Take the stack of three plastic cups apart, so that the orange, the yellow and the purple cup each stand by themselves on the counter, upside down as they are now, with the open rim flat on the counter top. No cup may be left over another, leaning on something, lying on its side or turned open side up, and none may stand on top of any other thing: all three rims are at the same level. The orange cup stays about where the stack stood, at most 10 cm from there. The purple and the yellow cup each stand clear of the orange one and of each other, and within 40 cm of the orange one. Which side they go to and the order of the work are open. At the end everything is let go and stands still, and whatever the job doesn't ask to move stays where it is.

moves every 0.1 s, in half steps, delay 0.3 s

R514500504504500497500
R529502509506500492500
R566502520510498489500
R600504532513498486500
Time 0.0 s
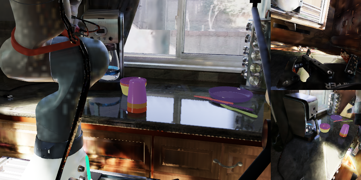C516 R424557493471593476404472508088e454455396

R632504540513498486500
R647502545515498487500
R654502548513498486500
R655502551513496486500
R655502555511496485500
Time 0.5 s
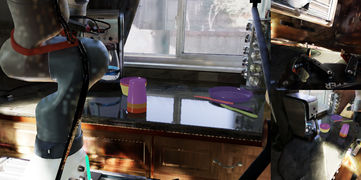C516 R437558497477595480403478507088e453455397

R654502557511496485500
R656502558511496485500
R659502557511496485500
R657502556509496486500
R657504556509496486500
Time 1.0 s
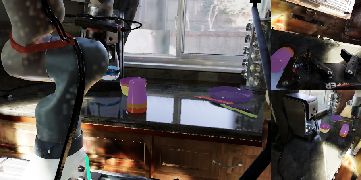C516 R464559504485598488401485505088e452453401

R642504551509494485500
R626504546509494485500
R596502536509494485500
R572498530509494485500
R548496520506496487500
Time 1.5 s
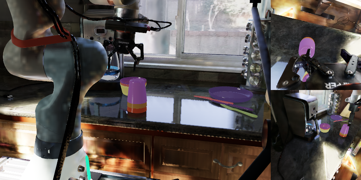C516 R490560512492600495400493504088e454451410

R532494513504496491500
R524494509503498495500
R521494508
R521494508
R519494507
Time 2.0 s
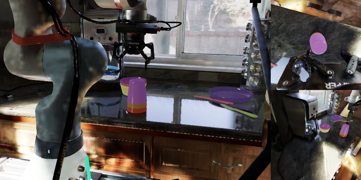C516 R499561516498600499400498502088e455450414

R517496506
R512498503
R507500503
hold
hold
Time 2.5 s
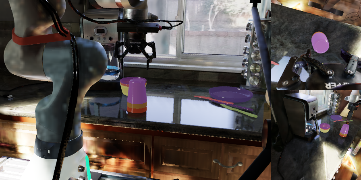C516 R500561516500600500400500502088e455450415

hold
hold
hold
hold
R501508498
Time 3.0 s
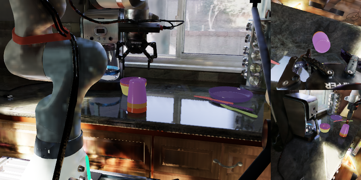C516 R501561517500600500400500501088e455450416

R506516496
R509540495
R511564494
R506580492
R500588491
R497578492
R494566493
R494548493
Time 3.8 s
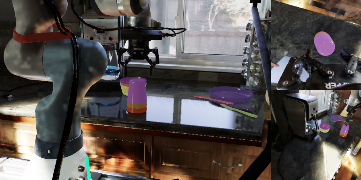C516 R504567517500600500400500501088e457450419

R494534493
R492518494502500501460
R492508494502500501460
R490502493502500501460
R490498493502500501460
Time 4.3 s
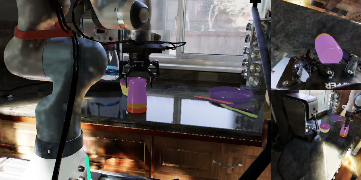C516 R504578517501600499400501501088e459450427

R490496493502500501460
R490492493502500501460
R490488493502500501460
R490482493502500501460
R490466493
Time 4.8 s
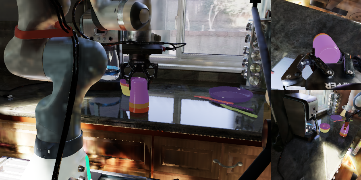C516 R504579517501600499400501501065e459450427

R491452491
R489430490
R488414488
R487400485
R487392485
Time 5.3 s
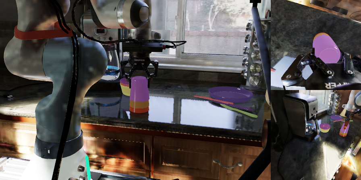C516 R505576518501600501400501501065e459450425

R484408486
R484426486
R484456486
R485476484
R485488484
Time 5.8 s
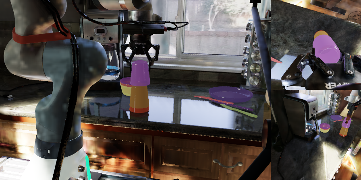C516 R505560518501600502400501500065e456450417

R484492486
R486492487
R486492487
R489492490
R493492492
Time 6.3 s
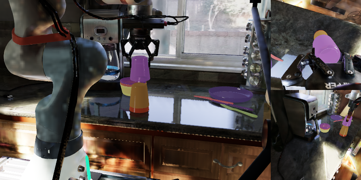C516 R505557518501600502400501500065e456450414

R498494495
R499498497
hold
hold
hold
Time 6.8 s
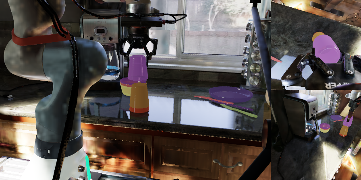C516 R503556516500600500400500500065e455451413

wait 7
R486502502
R471502504
R434502509
R402500511
R368500513
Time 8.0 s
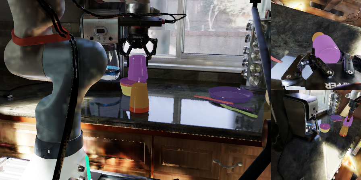C516 R502556516501600500400501501065e454451413

R345500515
R351532512504502506490
R363562509506502507490
R409596506506502507490
R444618507507502508490
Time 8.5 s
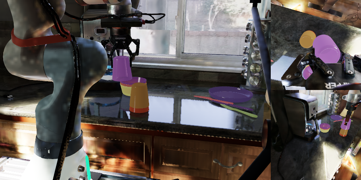C516 R488557519503600498400503500065e452451412

R472620509506502507490
R484614510506504507490
R487594514506504507490
R489576515506504507490
R491554515506504505490
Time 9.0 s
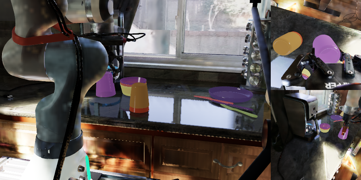C516 R472572518503600498400503499065e452450416

R491538515506504505490
R493522514506504505490
R494514513506504505490
R494506513506504505524
R492506512505504504524
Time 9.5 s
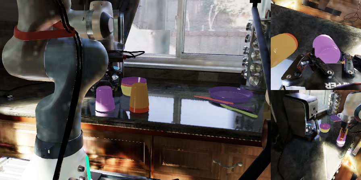C516 R471587518502600497400502500065e454450427

R493502510505504504524
R493498510505502504517
R494484513506502505508
R494472513506502505500
R494436513506502505500
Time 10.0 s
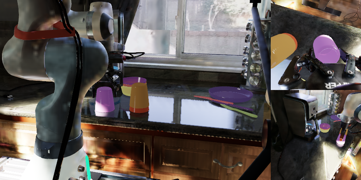C516 R471588518502600497400502500084e454450427

R493404510505502504500
R504372506505502504500
R514354502505502504500
R555378495504502506500
R591408490504500506500
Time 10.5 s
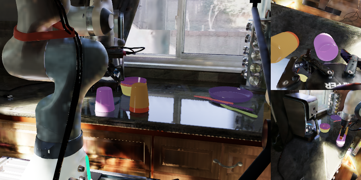C516 R472583519503600498400503500088e454450425

R624448485502498505500
R640476484
R629490488
R618496494
R588498501
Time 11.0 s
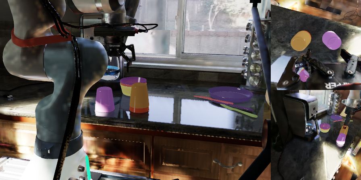C516 R482564519502600500400502502088e452451412

R566498505
R539498507
R523498508
R514496509
R510494507
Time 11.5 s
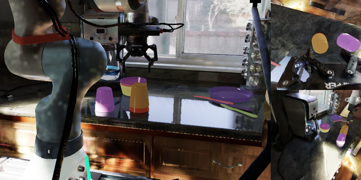C516 R502563516501600500400501503088e455450415

R510494507
R510494507
R509496504
R505498504
hold
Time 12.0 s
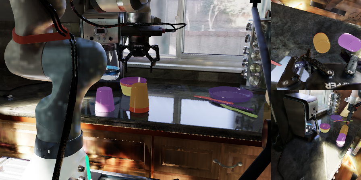C516 R504563516501600500400501502088e455450417

R495500502
R493500501
R493500501
R496500500
hold
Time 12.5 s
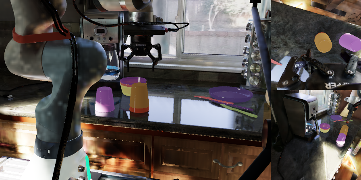C516 R506563516501600499400501500088e456450418

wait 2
R498510499
R497520501
R499548502
R499574502
R500592504
R500600504
R499590506
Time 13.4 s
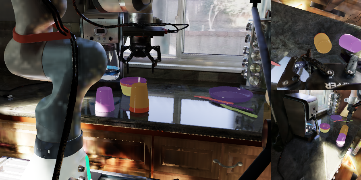C516 R505565516500600498400500500088e457450419

R499576506
R498556508506502501500
R498540508506502501500
R497524507508502502460
R497514507508500502460
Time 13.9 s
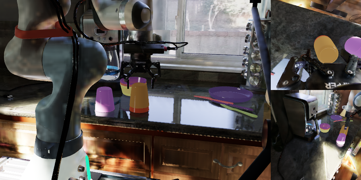C516 R506580516501600497400501500088e460450428

R495506506508500502460
R496502505508500502460
R496500505508500502460
R496496505508500502460
R496492505508500502460
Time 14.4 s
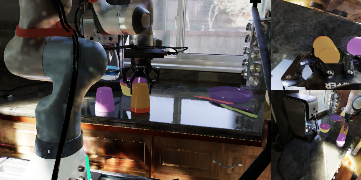C516 R506583516501600497400501501066e461450431

R496486505508500502460
R495470506508500502490
R494456504506500501490
R494434504
R493418501
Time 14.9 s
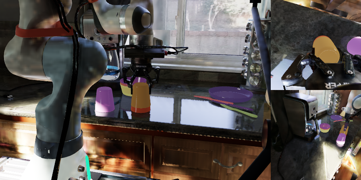C516 R506582516501600497400501501065e460450430

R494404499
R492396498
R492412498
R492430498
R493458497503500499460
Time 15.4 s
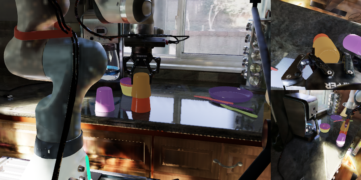C516 R506571517500600498400500501065e459450424

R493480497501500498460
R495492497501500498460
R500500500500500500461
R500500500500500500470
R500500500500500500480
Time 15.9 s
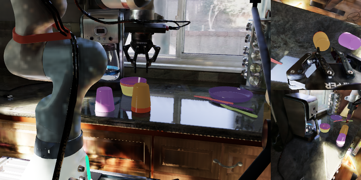C516 R506561517500600500400500501039e457450417

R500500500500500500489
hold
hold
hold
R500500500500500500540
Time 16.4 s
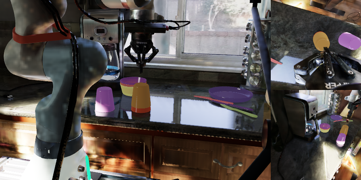C516 R506561517500600500400500501000e457450417

R498498499500500500540
R498498499500500500540
R499498497500500500540
R499498497500500500540
R499498497500500500540
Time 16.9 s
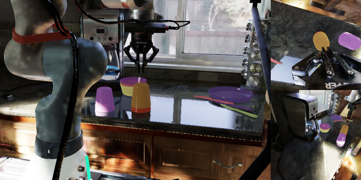C516 R506561517500600500400500501015e456450417

R496498498500500500540
R496496498500500500540
R496508498500500500534
R498520499500500500526
R499550497500500500517
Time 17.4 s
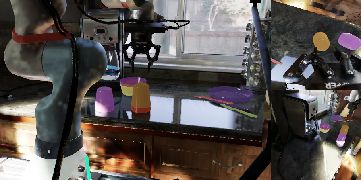C516 R506561517500600500400500501058e456450418

R498580499500500500508
R501576503
R502586505
R504588506
R504586506505502498500
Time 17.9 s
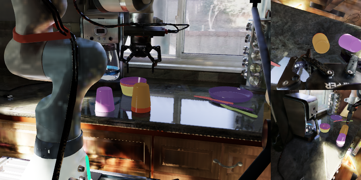C516 R505564516500600498400500500088e457450419

R505582504505502498500
R505564504507500499500
R505548504507500499500
R505528504507500499460
R505516504507500499460
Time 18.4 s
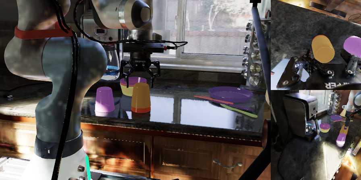C516 R505578516500600497400500501088e459450427

R503508504507500499460
R503504504507500499460
R503500504506500501460
R503498504506500501460
R503492504504500500460
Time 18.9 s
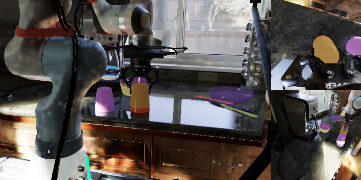C516 R505583516500600497400500501067e460450431

R503486504505500498460
R503472504
R501458503
R502436501
R501420498
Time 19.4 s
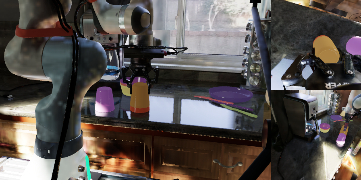C516 R505582516500600498400500501064e460450430

R501404498
R500398496
R500414496
R500432496
R503460495
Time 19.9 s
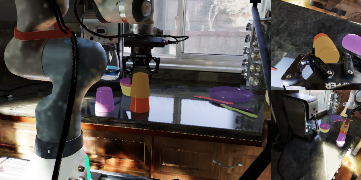C516 R505571517499600499400499501064e458450424

R504482495
R504494495
R506498496
R506498496
R506498496
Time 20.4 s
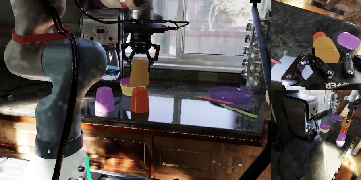C516 R505561517499600501400499501064e456450417

R506498496
R504498497
hold
hold
hold
hold
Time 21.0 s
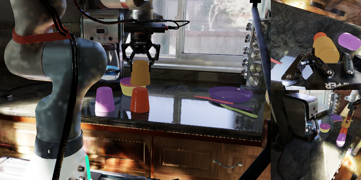C516 R506561517500600500400500500064e456450417

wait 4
R511502496
R522502491
R550502477
R575502467
R578502466
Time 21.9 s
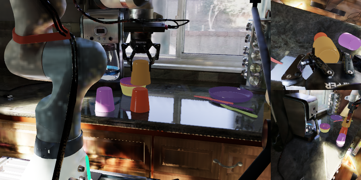C516 R506560517501600500400501501064e456450417

R588502464
R590504465
R597506464
R597526464
R596544465
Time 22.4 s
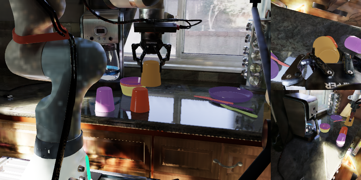C516 R516560511501600500400501503064e457450416

R589556471
R573578486
R555594495
R540588504
R526594506
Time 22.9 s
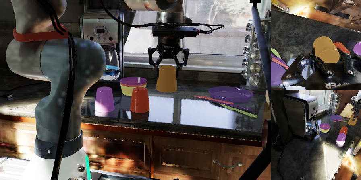C516 R530564503500600499400500503064e460450419

R517596506
R513590506506498501490
R509582504508498502490
R509564504508498502490
R509548504508500502490
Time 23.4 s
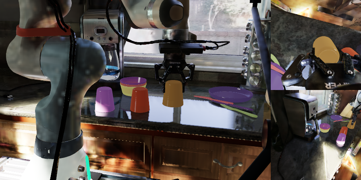C516 R535578502501600497400501501064e465451430

R509534504506500501490
R509524504507500499490
R509518504507498499524
R508512506507498499524
R508508506507498499524
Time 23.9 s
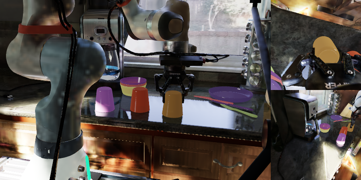C516 R535586502500600497400500501064e467452436

R508506506507500499518
R509492504507500499509
R506480505507500499500
R507442503507500499500
R505410503506500501500
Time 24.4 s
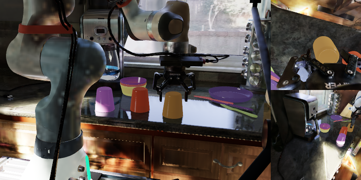C516 R535587502500600497400500501087e467452436

R505384498
R504370495
R503392495
R501420494
R500458496
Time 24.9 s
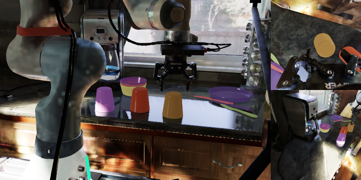C516 R536575503500600499400500501088e465451430

R500486496
hold
R504506497
R505506498
R505506498
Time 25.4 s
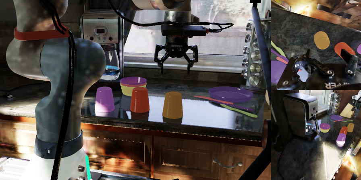C516 R536562503500600500400500501088e461450421

R505506498
R505506498
R505504498
R504502500
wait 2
R503498504
hold
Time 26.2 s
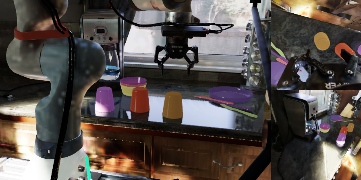C516 R536562502500600500400500501088e461450421

hold
hold
hold
hold
hold
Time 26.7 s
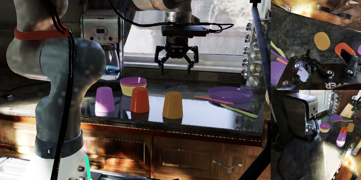C516 R536562503500600500400500501088e461450422

hold
hold
hold
hold
hold
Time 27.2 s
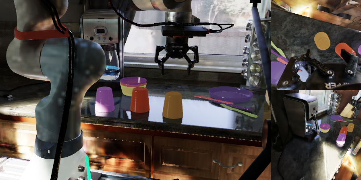C516 R536562503500600500400500501088e461450422

hold
hold
hold
